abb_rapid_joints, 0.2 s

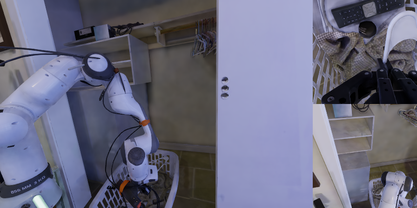R joints -1 49 -18 -132 101 142 -119, 380 -109 247, 20 37 -91, -16 92 35, 5. Camera 81 -621 849, 67 71 -21, 71 -70 -10
MoveAbsJ [-0.7,48.8,-17.8,-131.9,100.9,142.5,-118.6], vmax, fine, tool0;
g_MoveTo 5.4;

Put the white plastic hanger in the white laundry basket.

MoveAbsJ [-2.1,56.0,-16.9,-126.7,105.2,142.5,-122.3], vmax, fine, tool0;
g_MoveTo 0.0;
